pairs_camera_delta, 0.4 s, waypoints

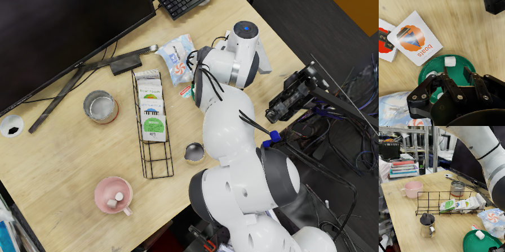R 160 -159 1164, 1 31 95, 24 92 -30, 43. Camera 1170, 1 -21 -98

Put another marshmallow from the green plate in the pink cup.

position x=+4 y=-1 z=+29 rotation rx=+0.8 ry=+0.4 rz=-0.2 grip=-1
